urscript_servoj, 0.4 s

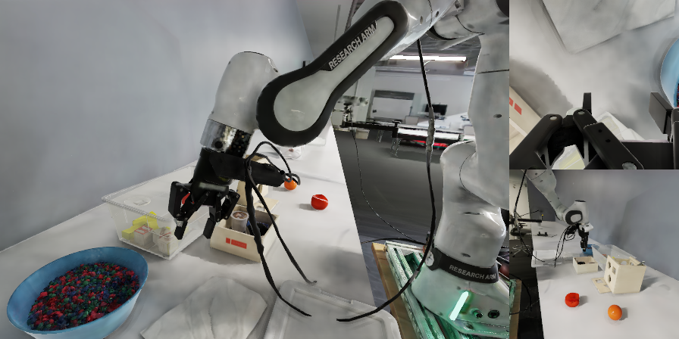R joints 4 6 18 -130 10 153 48, 556 229 95, 22 21 -95, 54 79 30, 58. Camera 347 609 362, 24 -93 -29, -96 -27 8
servoj([0.0625, 0.1092, 0.3068, -2.2682, 0.1821, 2.6648, 0.8414])
rq_move(85)

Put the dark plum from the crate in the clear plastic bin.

servoj([0.0023, -0.0257, 0.2829, -2.3541, 0.1716, 2.4782, 0.5580])
rq_move(45)
